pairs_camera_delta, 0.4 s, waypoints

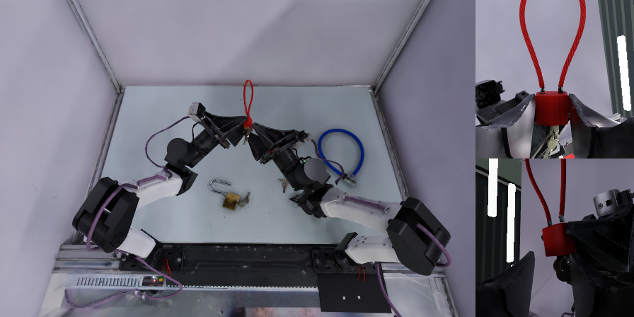R 42 -75 762, -56 -82 11, -47 42 78, 36. L 16 -99 778, 73 -68 -6, -35 -30 -89, 33. Camera 966, 0 -51 -86

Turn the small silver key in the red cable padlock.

R: position x=+30 y=+27 z=-5 rotation rx=-0.7 ry=-0.3 rz=-2.5 grip=-1 | L: position x=-60 y=+6 z=+89 rotation rx=-1.4 ry=-28.0 rz=+10.4 grip=-32
